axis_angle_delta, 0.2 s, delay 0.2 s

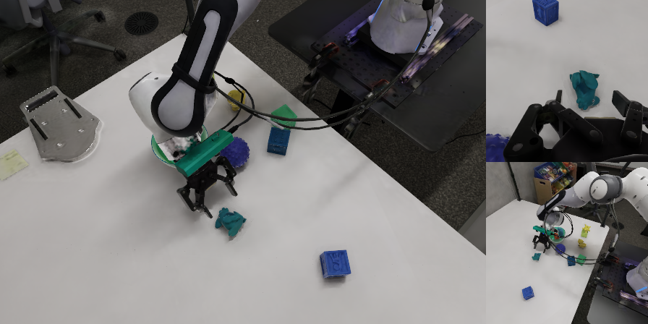R 670 9 65, 3 74 -68, 100 3 9, 80. Camera 805 234 826, -30 -33 -90, -73 69 -1

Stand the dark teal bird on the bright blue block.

position: 0.5 2.6 -2.9; rotation: -0.87 0.38 0.32 4.1; gripper: 8.0
